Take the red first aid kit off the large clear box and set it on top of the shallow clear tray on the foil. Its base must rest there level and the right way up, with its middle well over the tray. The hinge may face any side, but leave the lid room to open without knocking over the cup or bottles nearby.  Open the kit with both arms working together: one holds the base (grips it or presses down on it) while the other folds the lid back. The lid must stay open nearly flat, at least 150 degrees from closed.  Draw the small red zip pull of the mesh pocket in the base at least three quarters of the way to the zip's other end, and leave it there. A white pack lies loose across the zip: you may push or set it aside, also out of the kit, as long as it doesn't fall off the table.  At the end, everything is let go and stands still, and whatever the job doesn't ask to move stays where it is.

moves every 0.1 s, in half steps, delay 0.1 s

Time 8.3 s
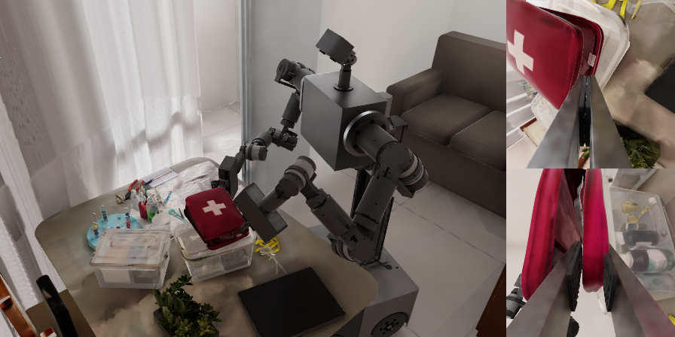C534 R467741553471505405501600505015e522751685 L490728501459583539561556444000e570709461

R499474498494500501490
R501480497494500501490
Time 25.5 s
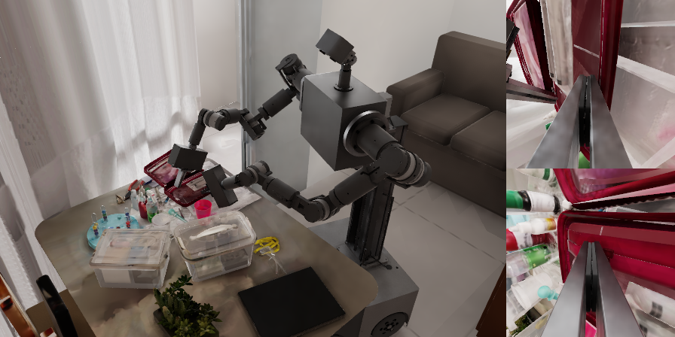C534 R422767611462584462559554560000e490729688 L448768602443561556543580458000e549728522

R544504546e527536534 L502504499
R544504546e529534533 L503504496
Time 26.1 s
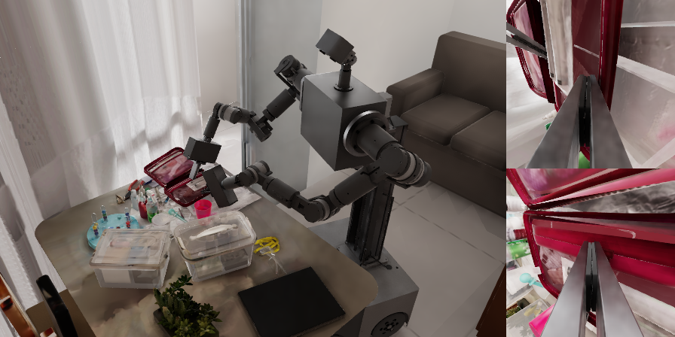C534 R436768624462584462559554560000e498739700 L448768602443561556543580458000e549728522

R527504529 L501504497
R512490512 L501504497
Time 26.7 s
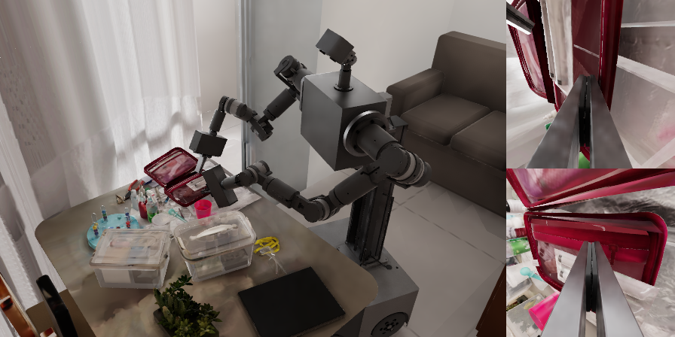C534 R441762630463585463560553560000e498739702 L448768602443561556543580458000e549728522

R538444506 L501506497
R529458506 L502504499
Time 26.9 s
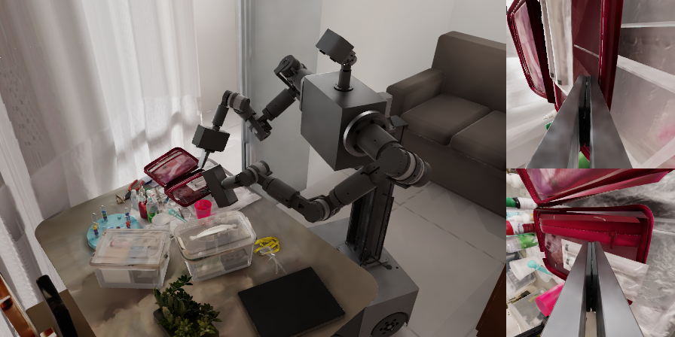C534 R445756630463585463560553560000e497738701 L449768602443561556543580458000e549728522

R520472504 L501504497
R509488500 L501506497
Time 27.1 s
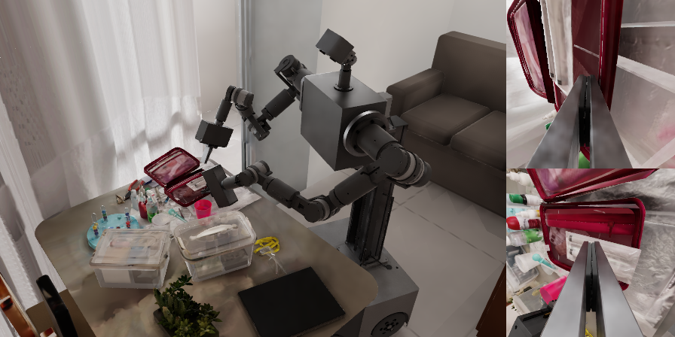C534 R448752631462585462560553560000e496737700 L448768602443561556543580458000e549728522

L501506497
L501504497
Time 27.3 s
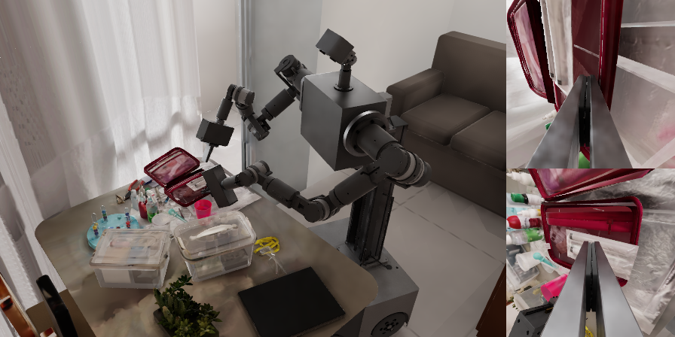C534 R448751631462585462560553560000e496737699 L448768602443561556543580458000e549728522

L503504496
L504504498
L501504497
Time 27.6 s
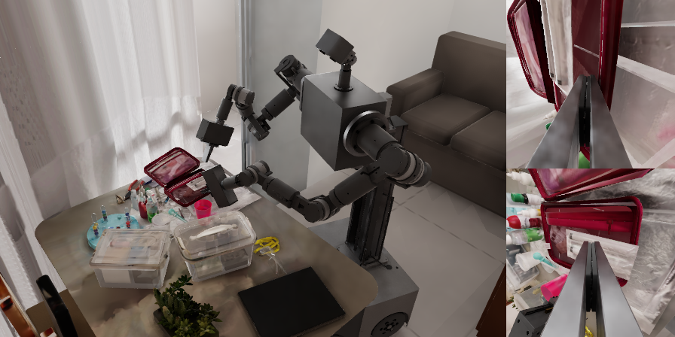C534 R448751631462585462560553560000e496737699 L448768602443561556543580458000e549728522

L501506497
L502506499
L501504497
L501504497
L502504499
L502504499
L501504497
R500492500500500500516 L503492496
R500484500500500500516 L503480496
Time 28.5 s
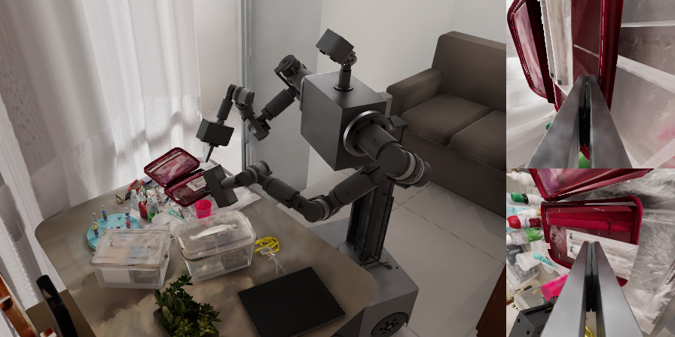C534 R448750631462585462560553560005e495736699 L449768602443561556544579457000e549728522

R500480500500498500523 L503472496
R500480500500498500516 L503468496
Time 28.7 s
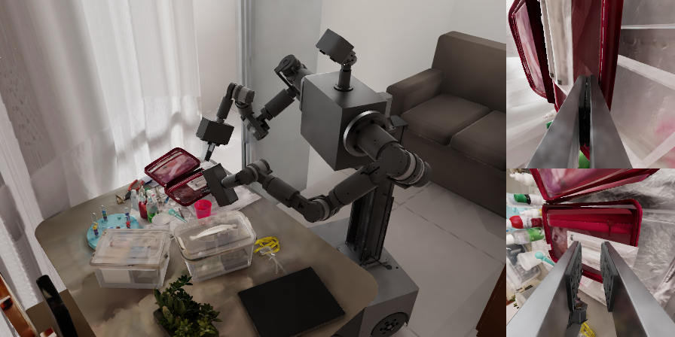C534 R448749631463585462560553560022e494735698 L449767601444562555545579457000e549727521

R498480501500500500521 L507458492500500500514
R500480500500500500517 L513452485500500500508
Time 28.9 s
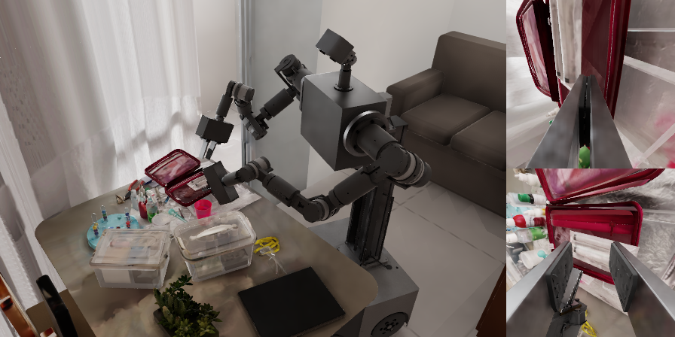C534 R448746631463585462559553560038e493734698 L450763601444562555545578457004e548727520

R500480500500500500521 L522434476500500500512
R500482500500500500517 L531418472500500500511
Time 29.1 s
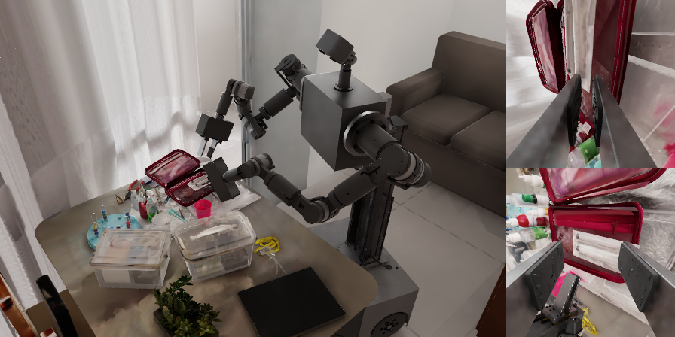C534 R448744631463585462559553560054e492733697 L452757599444562555545578457012e548726518

R500482500500500500520 L527426472498500501540
R500482500500500500515e496496482 L518438478498500501540
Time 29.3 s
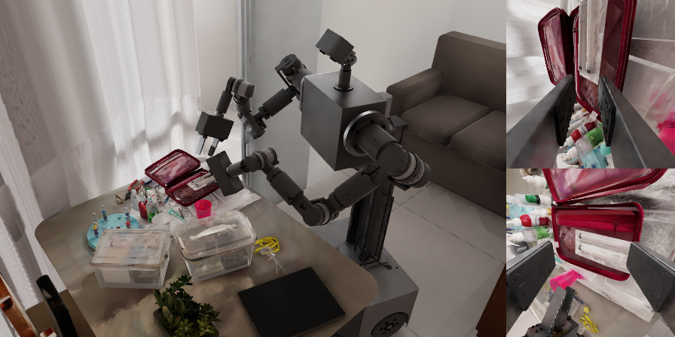C534 R448742631463585462559553560070e491732696 L455749596444562555545578457030e548726515

R500488500e500500482 L513456485500500500538
L508468489500500500522
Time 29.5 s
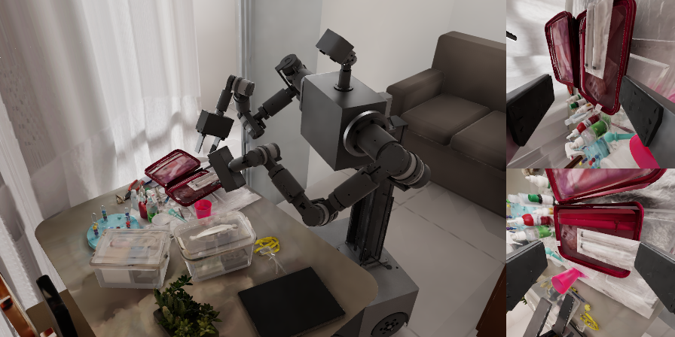C534 R449741630463585462559553560080e491732694 L457743594444562555545578457066e547724513

L504486494499498498506e494488487
L502496499e496492491
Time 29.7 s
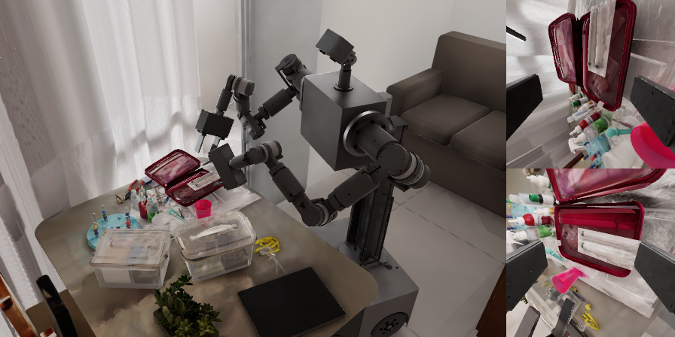C534 R449740630463585462559553560080e491732693 L458740593444563555545578457079e547723512

hold
hold
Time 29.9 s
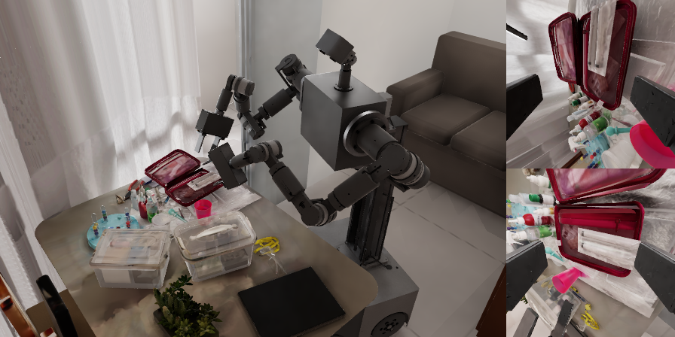C534 R449740630463585462559553560080e491732693 L458740593444563554546578457079e546722511

hold
hold
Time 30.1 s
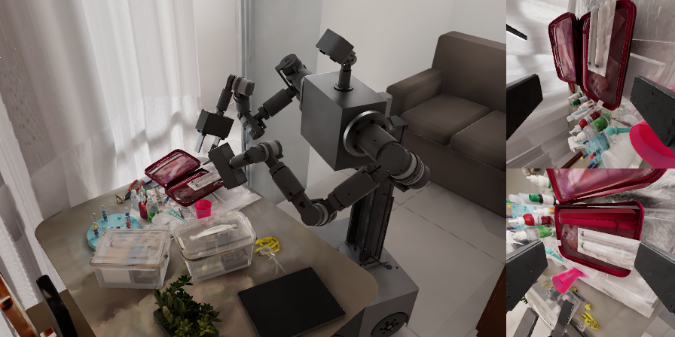C534 R449740630463585462559553560080e491732693 L458740593444563554546578457079e546722511

hold
hold
